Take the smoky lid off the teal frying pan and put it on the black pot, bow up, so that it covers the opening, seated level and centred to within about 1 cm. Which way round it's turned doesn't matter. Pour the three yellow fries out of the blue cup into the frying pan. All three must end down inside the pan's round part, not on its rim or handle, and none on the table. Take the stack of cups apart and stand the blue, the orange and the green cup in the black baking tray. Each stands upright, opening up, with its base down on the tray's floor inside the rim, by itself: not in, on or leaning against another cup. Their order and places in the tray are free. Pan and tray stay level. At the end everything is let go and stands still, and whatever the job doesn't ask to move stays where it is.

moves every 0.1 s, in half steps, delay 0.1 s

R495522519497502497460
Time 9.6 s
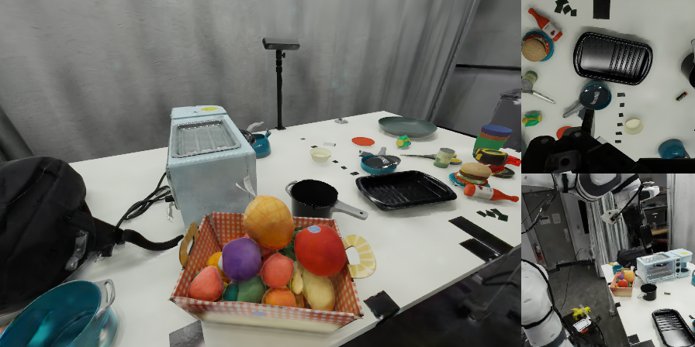C532 R617485345485598516408492462088e681412228

R489546539496504495460
R487558550495506493460
R483568562495508491468
R484570570494510490477
R485568577494510490486
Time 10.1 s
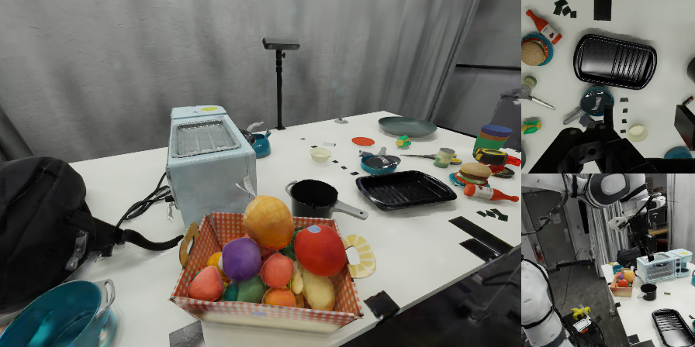C532 R615494349488598514407493464054e677410235

R488552569496508491495
R489552571496508489500
R488554573496510489500
R486562579496510489500
R488552569496508491500
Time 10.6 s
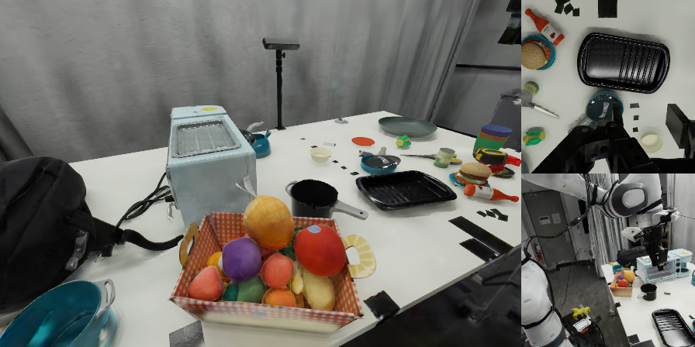C532 R612506359493599509405497468044e668407250

R487556572496508489500
R488558573496508489500
R486562579496510489500
R486552570498508490500
R485556572498508490500
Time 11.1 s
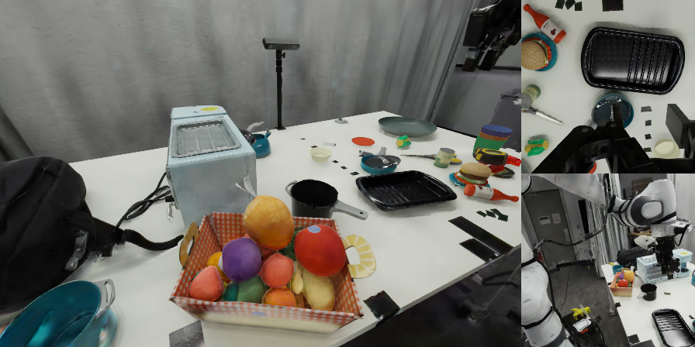C532 R610518369499600505404500473044e659408265

R486558574496508491500
R484564579496508489500
R486554570496508491500
R485558572496508491500
R486560574496508491500
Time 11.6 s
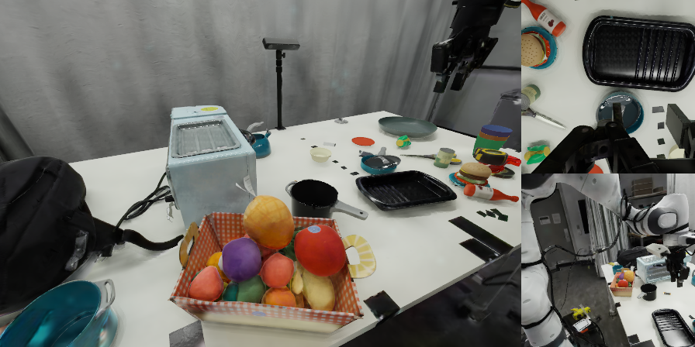C532 R607529378504600502403504476044e651413279

R486564579496508489500
R488552569496508491500
R488556569496508489500
R489558571493508488500
R489564575493510488500
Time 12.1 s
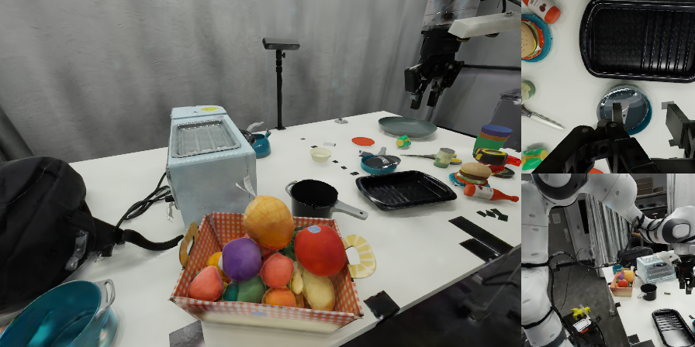C532 R604541388508600499402508480044e643421292

R491552566494508490500
R490556568493508488500
R491558570493508488500
R489562575493510488500
R489554566496508489500
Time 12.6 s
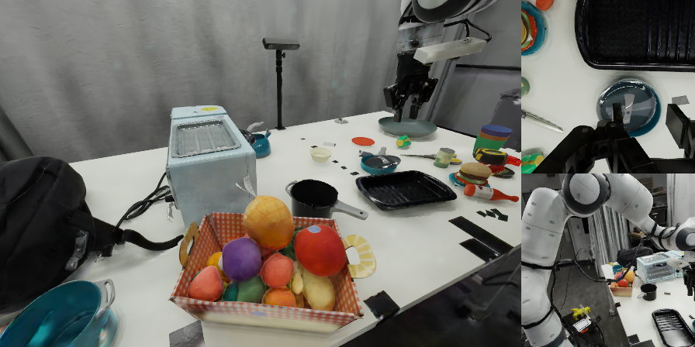C532 R602552397513599494402512484044e637432304

R490558568494508490500
R489560571493508488500
R489562575493510488500
R488554569496508489500
R493554554496508491500
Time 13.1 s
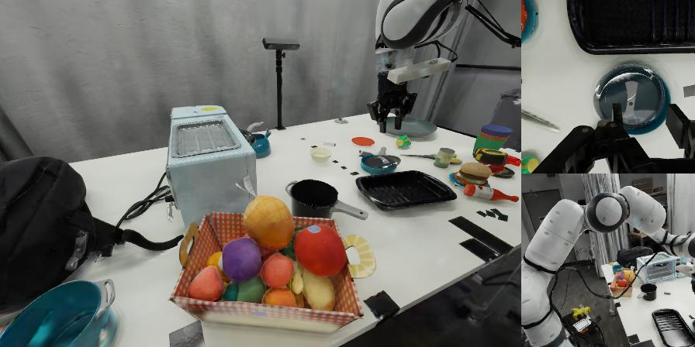C532 R600564407518598489402517487044e631447314

R497550542497506493500
R502542532498506494500
R504534526498506494500
R504526522499506496500
R505520517499504496500
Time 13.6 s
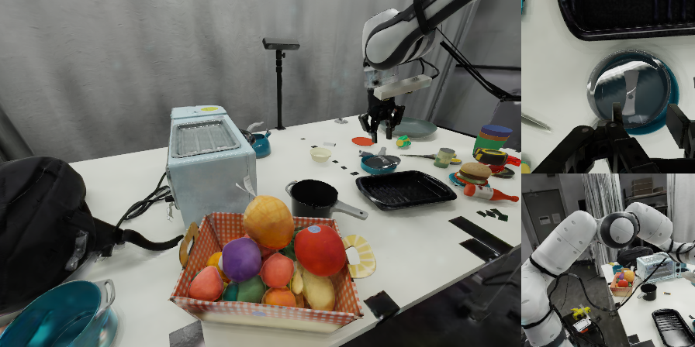C532 R599574412521597487403520489044e629460320

R504516516
R505512513
R505512513499504496500
R505512513499506496500
R504508511499504496500
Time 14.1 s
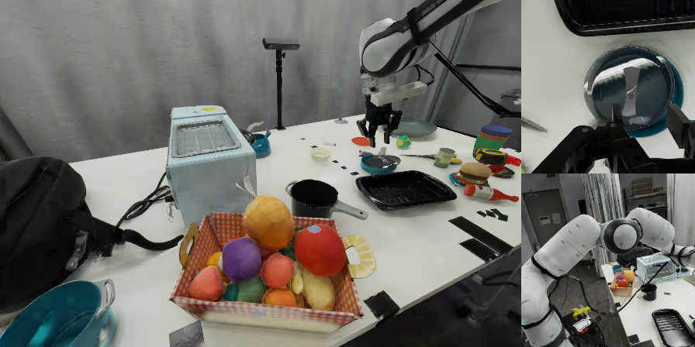C532 R599578413522597487403521489044e628464321

R504502511
R504498509
R504494509
R505492507
R505492507
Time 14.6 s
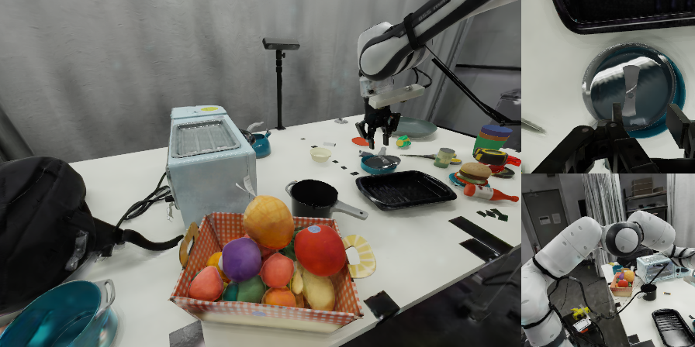C532 R599580414523596486403521490044e628467322

R504494505
R501498504
hold
hold
hold
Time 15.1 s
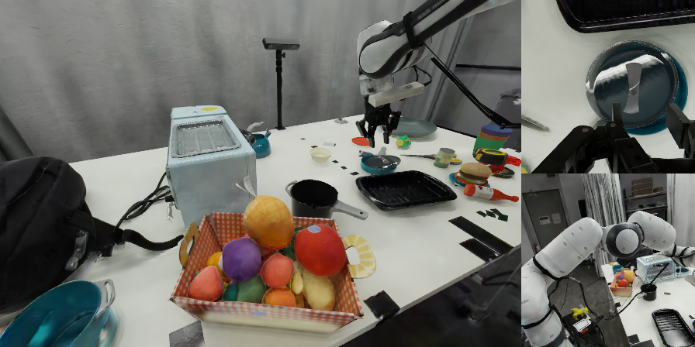C532 R600579414523596486403522491044e628468322

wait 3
R507518495
R512532491500502500500
R515542490
R515546490502502499500
R514540492
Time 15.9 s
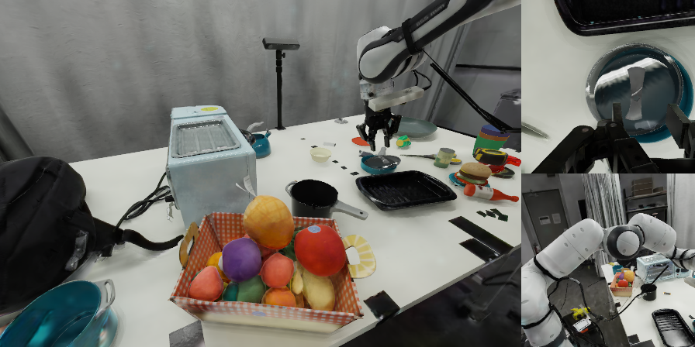C532 R601582413524596485403523491044e628469323

R510532494
R507520495
R505516496
R505516496
R505518496
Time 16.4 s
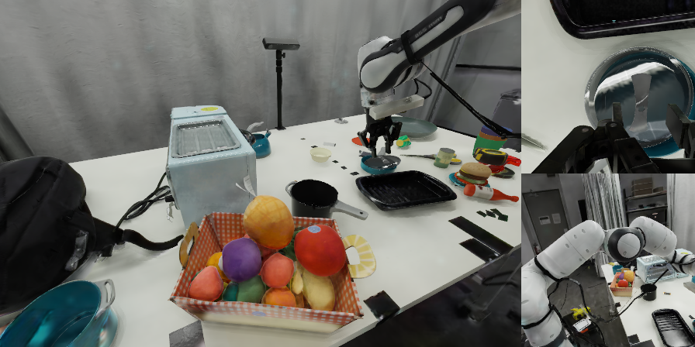C532 R603587412525596484403524492044e628471323

R506520498
R506522498
R504516499
R504512499
R502506499
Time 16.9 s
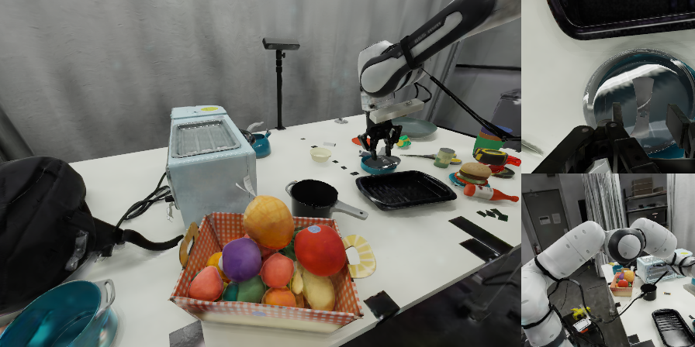C532 R603590412525596484403524492044e628472323

R502504499
R502504499
R502504499
hold
R503498497
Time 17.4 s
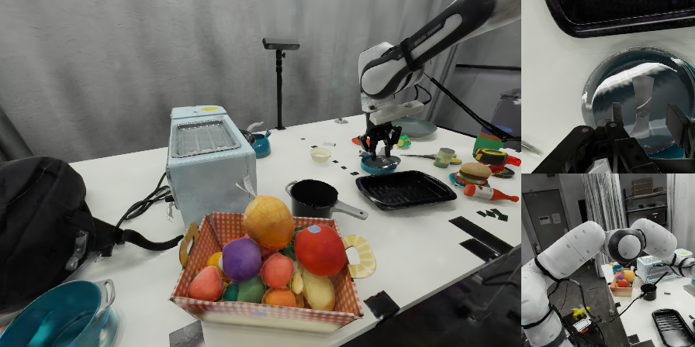C532 R603591412524596486403523492044e628472323

R501494497
R500492496
R501490497
R501492497
R499496498
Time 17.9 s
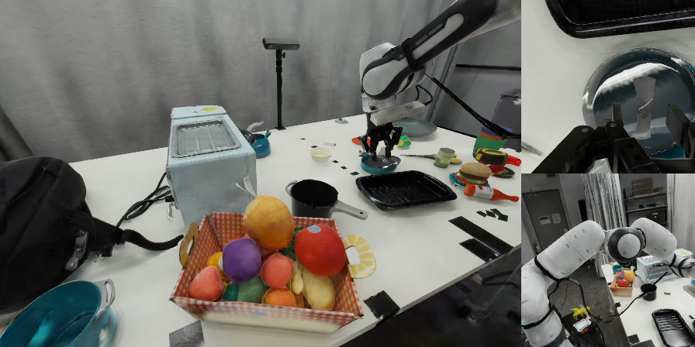C532 R604591412524596486403523492044e628471323

hold
hold
hold
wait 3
R498502501502500499460
R498500501502500499460
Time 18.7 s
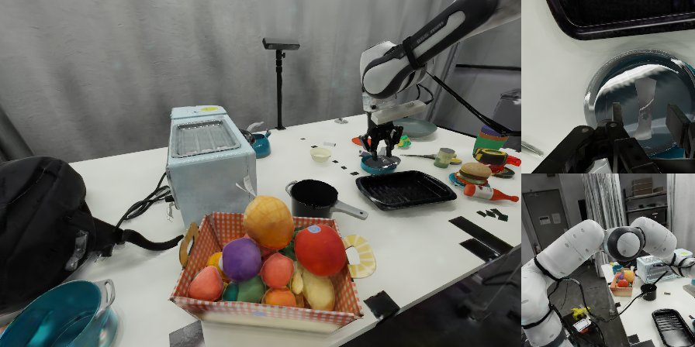C532 R604590412524596486403523492043e628470323

R498500501502500499460
R500500500502500499467
R500498500500500500476
R500498500500500500485
R499464492501492502489
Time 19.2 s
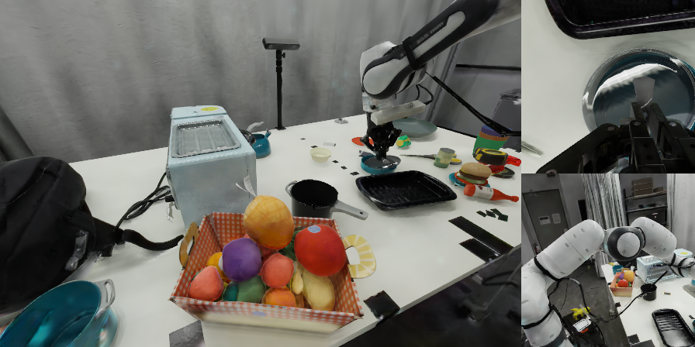C532 R603591412524596486403523492011e628469323

R496430484500482504489
R467406459499468509489
R442396434498456511490
R428416421498456511490
R428442414497458510490
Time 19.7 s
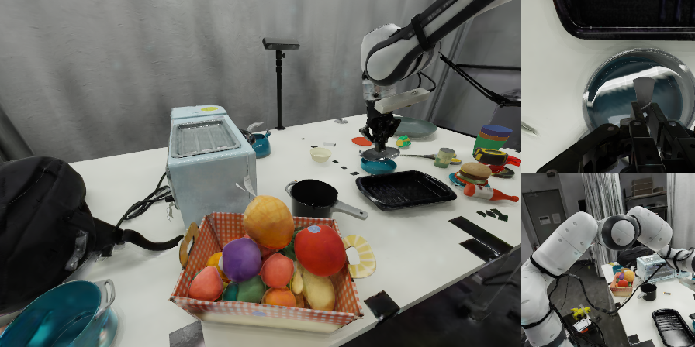C532 R597580409521597491404519479011e628459319

R434464418497462510490
R458482441497472508490
R461484449498472507490
R458482452499470509490
R446478448499468509490
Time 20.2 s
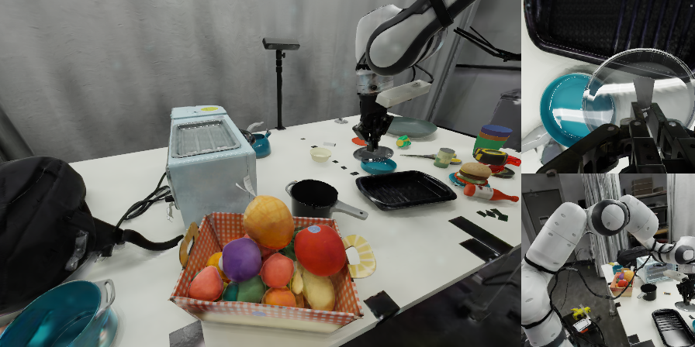C532 R583574396518598494409514461011e626448312

R455480457498474507490
R451478457500474506490
R447478456500470506490
R441476452499468509490
R452478461498474507490
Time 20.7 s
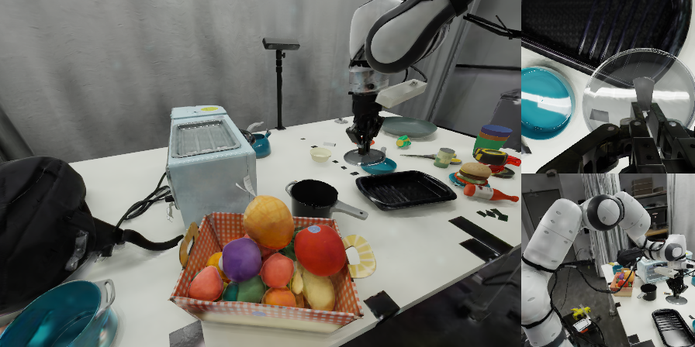C532 R572571386514599496416510447011e625443308

R451478461500474506490
R449478462501472508490
R440478455501468508490
R452480465500474506490
R451478463500474506490
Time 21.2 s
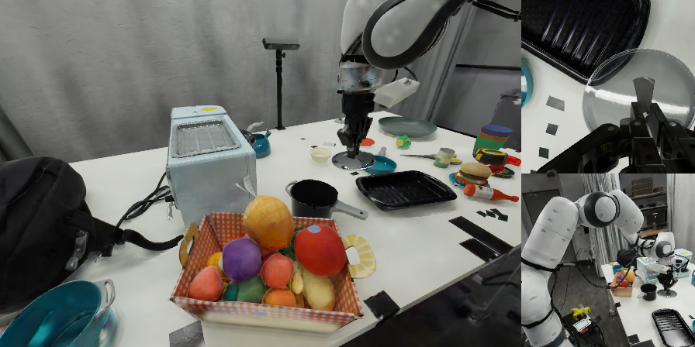C532 R560569376510599498425506434011e623440304

R447478463501472508490
R438476457501468508490
R451480468500474506490
R448486465500474506490
R445492463500474506490
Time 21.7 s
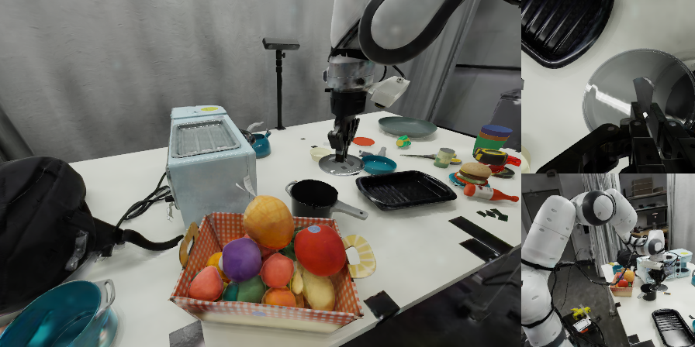C532 R548566367506600499436503423011e621438300

R440496461501472508490
R449498468500478506490
R454506475500482506490
R462512485501484504490
R466518490501486504490
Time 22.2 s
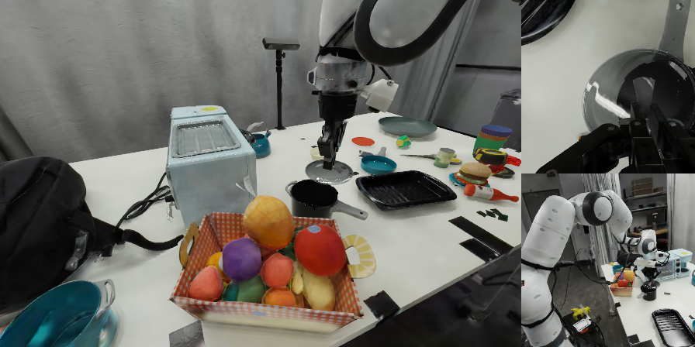C532 R538565357502600500446501416011e619438298

R468520495501488504490
R470522499499490503490
R474520504499492503490
R475518508499492503490
R474516510501494504490
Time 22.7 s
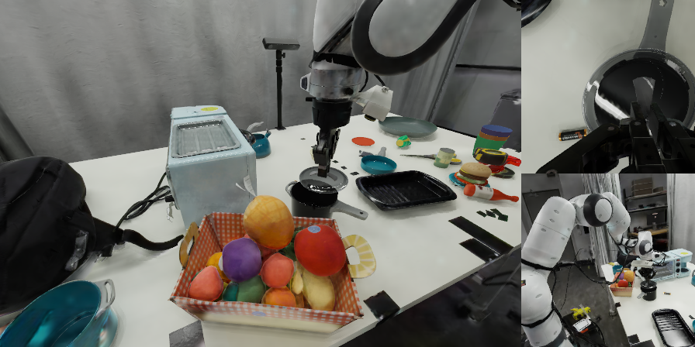C532 R534567353501600500450501413011e617439297

R472516511501494504490
R472516511501494502490
R476514511
R479512517
R482508520
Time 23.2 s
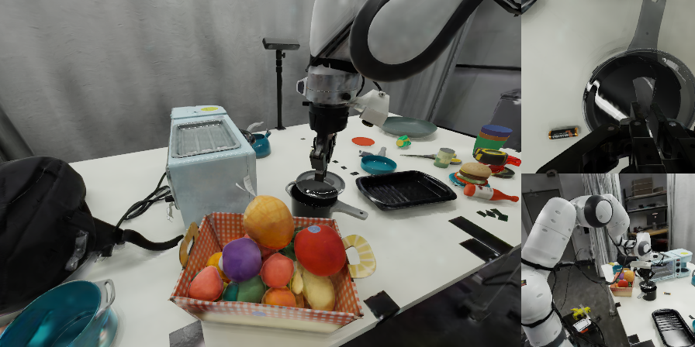C532 R532569351501600500452500412011e616440297

R483508524
R485508523
R485508523
R486508520
R491506516
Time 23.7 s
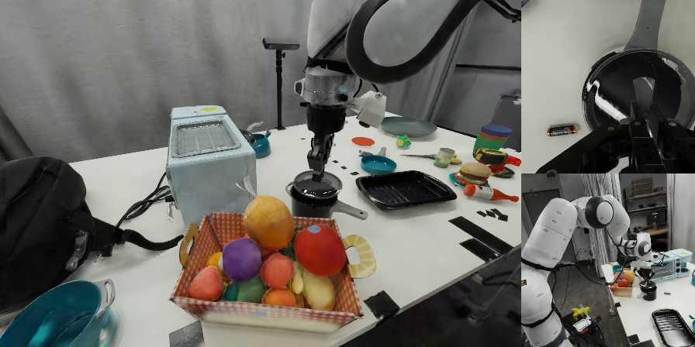C532 R531569352500600500453500412011e616441298

R498502511
R501498504
R504496499
R505496496
R504496494
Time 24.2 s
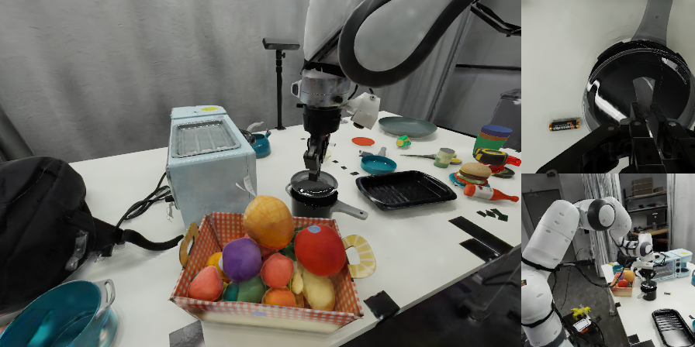C532 R529570354500600501454500411011e615443299

R502496495
R502496495
R502496495
R500496496
R501496497
R501496497
R501496497
R501496497
R503508497
R503518497
R503526497
R503532497
R502528499
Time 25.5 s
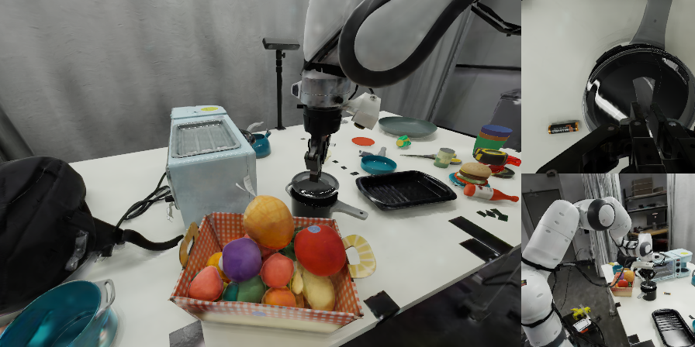C532 R530571353501600500454500411011e615443299

R499530503
R497530503
R495530504
R493532505
R491530505
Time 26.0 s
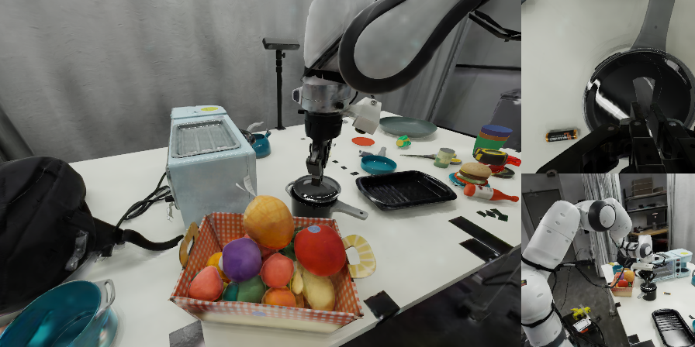C532 R531573352502600499454500411011e614444299

R490530506
R490526508
R490522508
R490518508
R490518508
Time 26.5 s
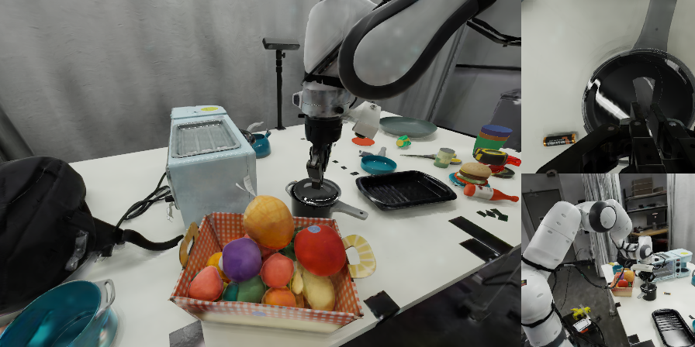C532 R531575352502600499454500411011e614445299

R490518508
R490518508
R492516507
R493512505
R495506504
R497504503
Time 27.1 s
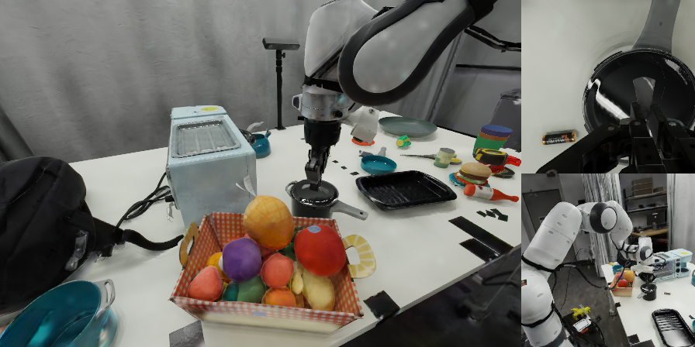C532 R530577353500600500454500411011e613446300

R497504503
hold
hold
hold
hold
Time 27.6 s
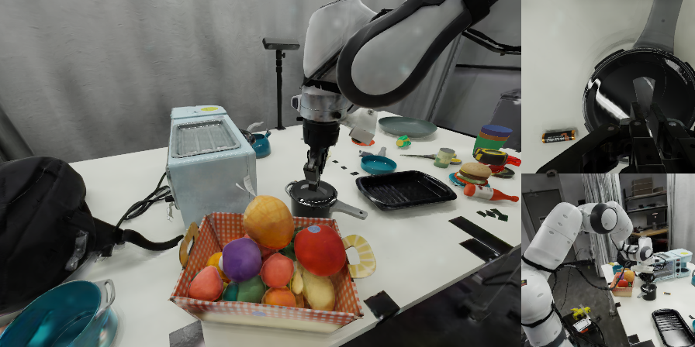C532 R530577353500600500454500411011e613446300

hold
R504500499500500500540
R504500499500500500540
R507462502500500500540
R510422503499500498540
R536416514498496494540
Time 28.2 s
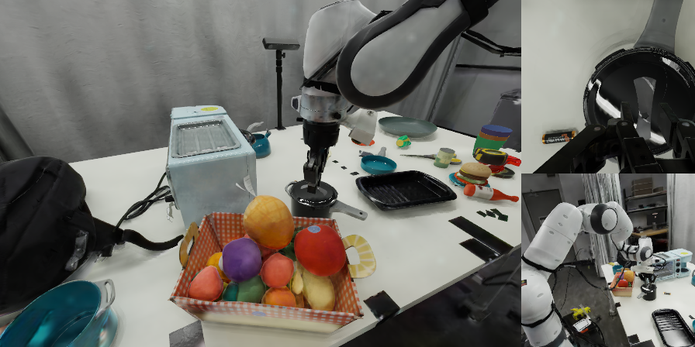C532 R530577354500600500454500411033e613446300

R566420521496494489540
R588436528495492487540
R602460531494490485533
R610476530493488483524
R611486526493486483516
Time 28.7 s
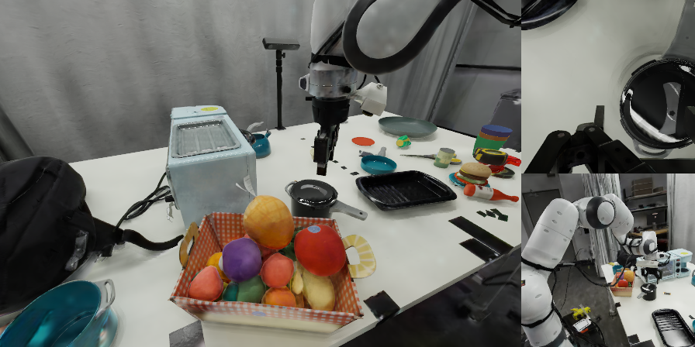C532 R539568361506600500454503411076e617441300

R584486512495488487507
R584484512493488488500
R587482513492486486500
R598482520492486486500
R580480514494488490500
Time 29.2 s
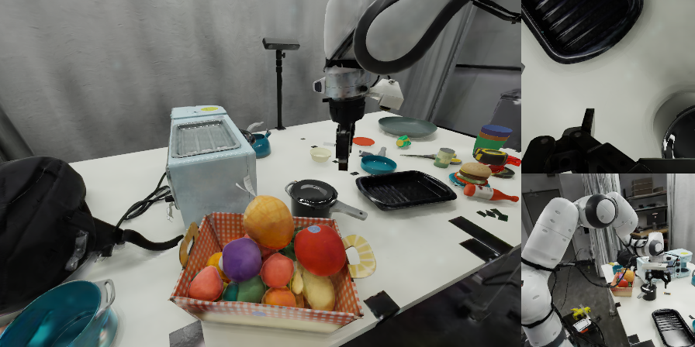C532 R554569367515599498459505409088e620441302

R583482515494488490500
R588482515493488488500
R597482518494488485500
R579480510493490488500
R580482512493488488500
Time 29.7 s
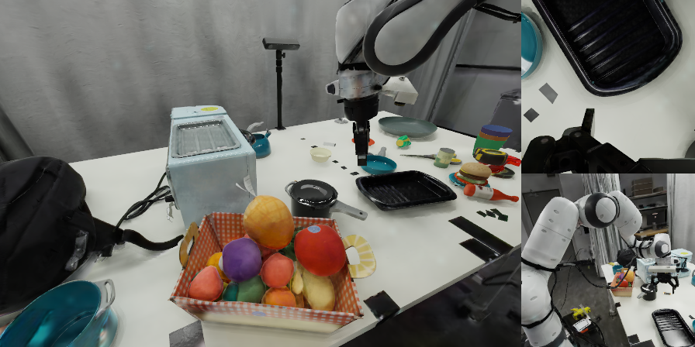C532 R568570374524597498463507407088e623441304

R585482514493488488500
R593484519492486486500
R575484511492490490500
R578486513491490488500
R581486516491488488500
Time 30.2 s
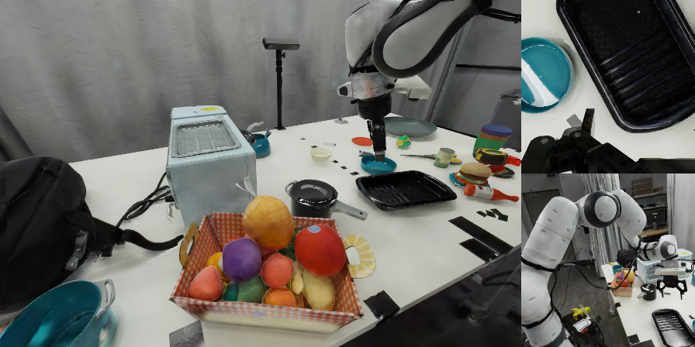C532 R582570380532595498468509406088e625441306

R590488521490488487500
R572490515492490490500
R573494517492490490500
R578496519491488488500
R586500522490488487500
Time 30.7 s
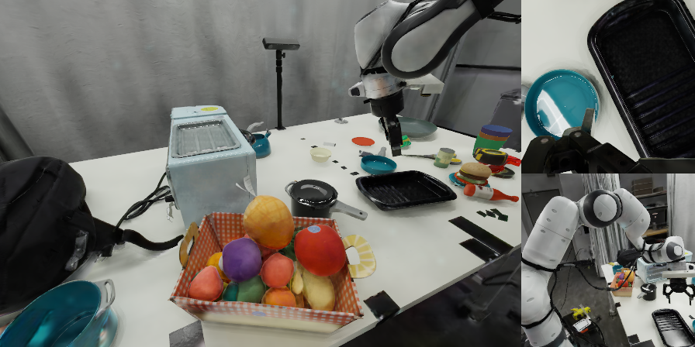C532 R595570386539592498472510404088e627441307

R569500516489490489500
R570500520489490489500
R574498525491490488500
R583498530490488487500
R565498524492490490500
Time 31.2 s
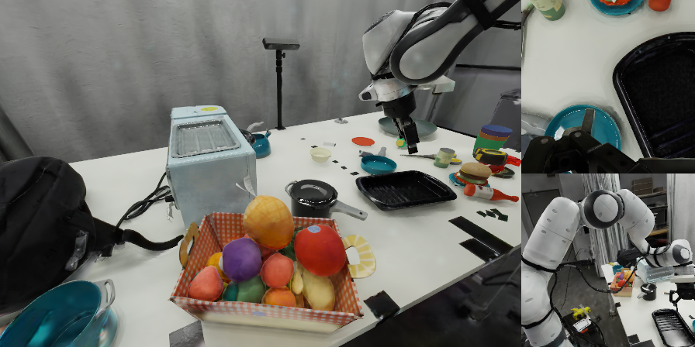C532 R610570391548588498478510403088e629442309

R566500526490492491500
R569500529491490488500
R580500535490490487500
R564500527490492491500
R567502528490492491500
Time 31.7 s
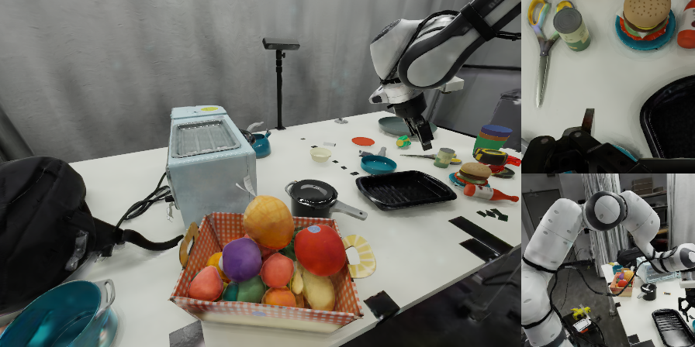C532 R624571398555584499483510402088e630444312

R572502530489490489500
R580500533490490487500
R563500525489492489500
R564502527489492489500
R570502531489492489500
